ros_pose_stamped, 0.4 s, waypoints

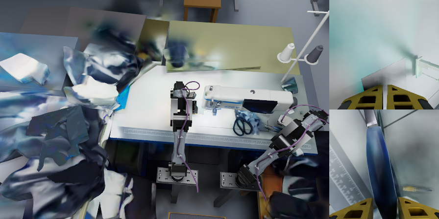R 269 -402 74, 25 19 -95, 88 -46 14, 19. L 381 80 13, 6 -60 -80, -9 -80 59, 0. Camera -347 198 1369, 47 4 -88, 8 -100 0
right_pose: {position: {x: 0.2695, y: -0.4018, z: 0.0744}, orientation: {x: -0.840, y: -0.519, z: -0.159, w: 0.014}}
right_gripper: {position: 0.0194}
left_pose: {position: {x: 0.3809, y: 0.0804, z: 0.0133}, orientation: {x: 0.947, y: -0.033, z: 0.044, w: 0.316}}
left_gripper: {position: 0.0000}

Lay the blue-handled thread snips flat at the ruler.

right_pose: {position: {x: 0.2370, y: -0.2842, z: 0.0894}, orientation: {x: -0.860, y: -0.467, z: -0.201, w: 0.048}}
right_gripper: {position: 0.0086}
left_pose: {position: {x: 0.3755, y: 0.0785, z: 0.0058}, orientation: {x: 0.958, y: -0.036, z: 0.040, w: 0.283}}
